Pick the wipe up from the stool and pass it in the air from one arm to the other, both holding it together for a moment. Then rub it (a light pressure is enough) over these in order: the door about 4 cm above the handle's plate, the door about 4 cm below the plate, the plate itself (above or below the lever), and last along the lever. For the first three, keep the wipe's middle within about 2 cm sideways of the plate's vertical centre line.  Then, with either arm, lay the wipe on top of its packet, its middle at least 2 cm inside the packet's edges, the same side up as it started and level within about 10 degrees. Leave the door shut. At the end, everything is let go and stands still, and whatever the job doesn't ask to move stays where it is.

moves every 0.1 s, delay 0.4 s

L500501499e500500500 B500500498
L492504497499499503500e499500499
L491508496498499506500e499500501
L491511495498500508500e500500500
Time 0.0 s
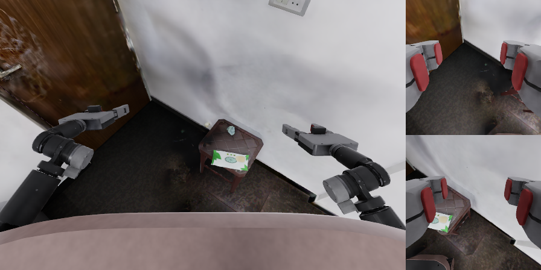C561 R608684359503569573600498497105e607619223 L398680383499566575600500501105e394617246 E500561

L491513494498501510500e500500500
L492513494498501512500e500500500
L494510496499502513500e500500501
L497507497501503515500e501501501
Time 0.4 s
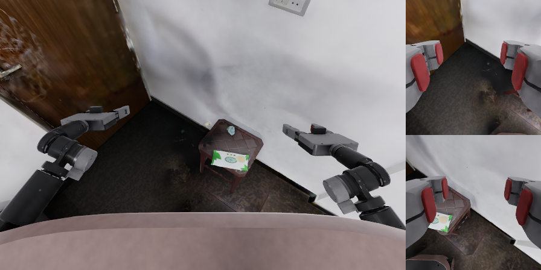C561 R608684359504569573600498497106e607619223 L397682383496567574600505501106e395617246 E500561

L502503499502504516500e501501501
L509499500503506517500e502501502
L515494503505508517500e502501501
L524491504507510516500e502501501
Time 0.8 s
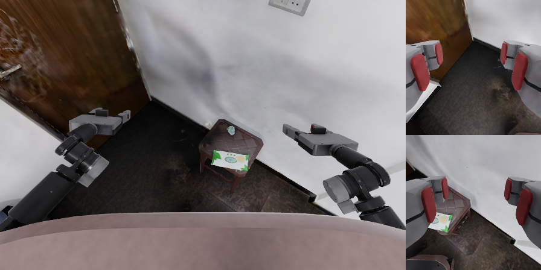C561 R608684359504569573600498497106e607619223 L397686382486566574597523498106e396617247 E500561

L533488503508511516500e502501501
L542486502509513515500e503500502
L552485500510515513500e502501501
L558487494510517512500e502501500
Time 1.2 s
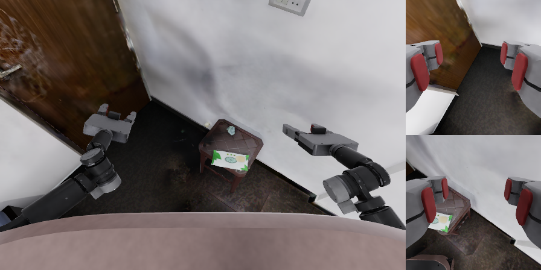C561 R608684359504569573600498497106e607619223 L405684383480556580588546490106e397618248 E500561

L562488489510518510500e502501500
L564491484509517508500e502501500
L563493479508517507500e503500501
L560495476507517505500e501501500
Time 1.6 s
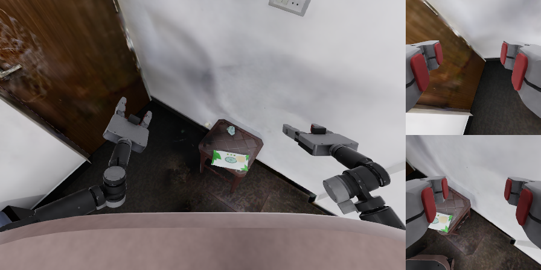C561 R608684359504569573600498497106e607619223 L428678383489540591574564480106e399618249 E500561

L553498474506516504500e501501499
L544500474505514503500e501500499
L534502477504511503500e501500500
L523502483503507502500e501500500
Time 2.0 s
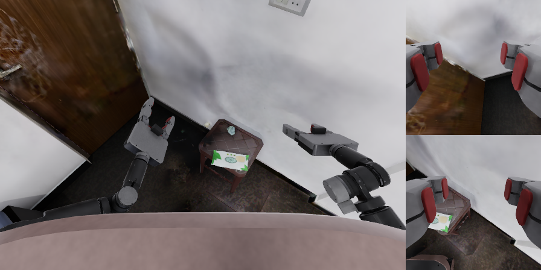C561 R608684359504569573600498497106e607619223 L458674375511528595560575471106e400618249 E500561

L510501491501503501500e500500500
L500500498e498500499
L494501501
L493500502
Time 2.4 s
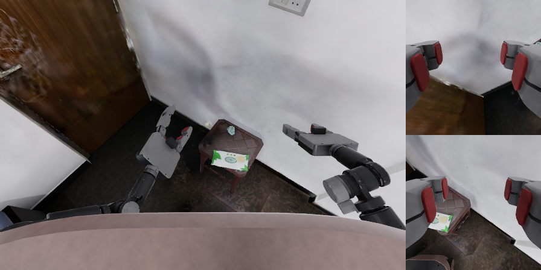C561 R608684359504569573600498497106e607619223 L477674364529522593550579465106e401618249 E500561

L493500502
L493500502
L494500502
L496500501
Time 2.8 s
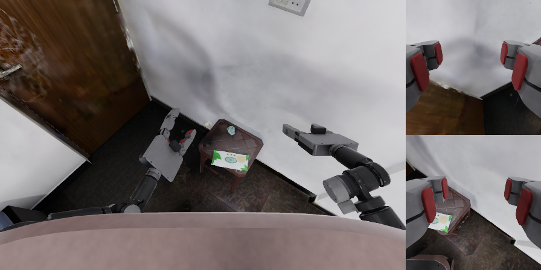C561 R608684359504569573600498497106e607619223 L480675362532522592549580464106e402618249 E500561

L497500501
L498500501
hold
B504503501
B507506502
B511510503
B514512504
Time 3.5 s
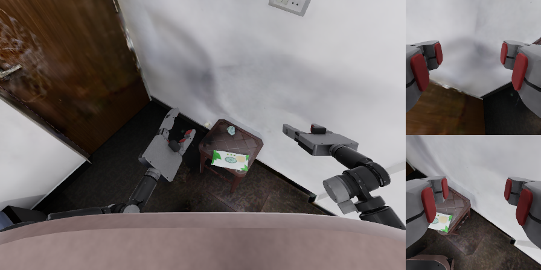C561 R608684359504569573600498497106e607619224 L480675362531522592549580464106e401618249 E500561

B515513504
B515513503
B515513504
B515513504
B515513504
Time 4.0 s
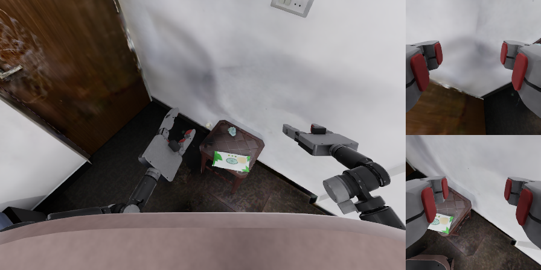C561 R608684359504569573600498497106e607619223 L480675362531522592549580464106e401618249 E500561

B515513504
B515513504
B514513503
B514513503
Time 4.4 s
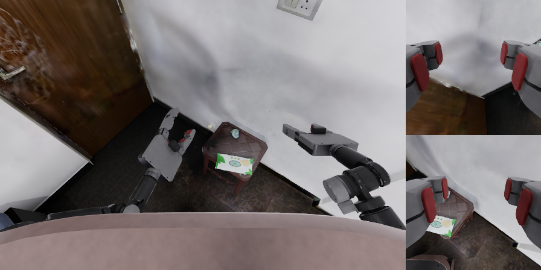C561 R608684359504569573600498497106e607619223 L480675362531522592549580464106e401618249 E500561

B514513504
B515513504
B515513504
B515513504
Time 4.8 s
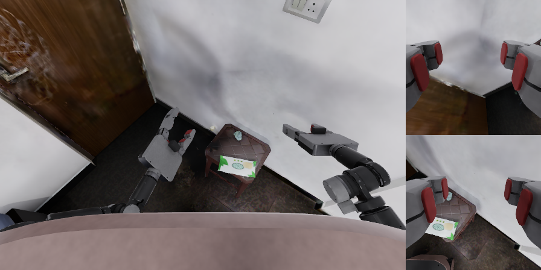C561 R608684359504569573600498497106e607619223 L480675362531522592549580464106e401618249 E500561

B515513503
B515513503
B515513504
B515513504
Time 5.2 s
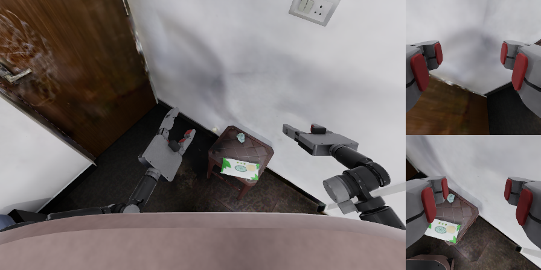C561 R608684359504569573600498497106e607619223 L480675362531522592549580464106e401618249 E500561

B515513504
B515513504
B515513504
B515513503
